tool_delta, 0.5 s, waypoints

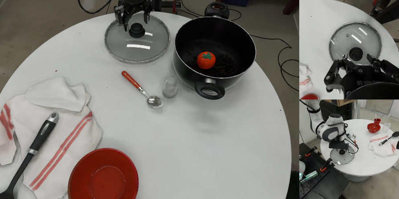R -46 495 543, 1 100 0, 85 -1 53, 77. Camera 549, 0 89 45, 100 0 0

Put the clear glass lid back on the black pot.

R499497507500500500499
